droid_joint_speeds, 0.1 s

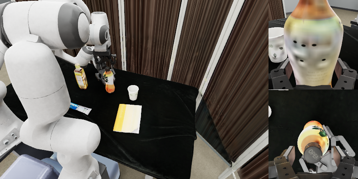R joints 15 7 3 -121 0 129 132, 534 -69 220, 1 0 -100, -38 92 0, 59. L joints 23 68 -46 -83 -23 102 80, 539 -67 97, -56 -78 -28, -81 59 0, 63. Camera -143 -579 792, 66 31 -68, 42 -91 0

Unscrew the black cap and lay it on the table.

[-0.01, 0.00, 0.01, 0.00, 0.00, 0.01, 0.00, 0.30, 0.00, 0.00, 0.00, 0.00, 0.00, 0.00, 0.00, 0.72]
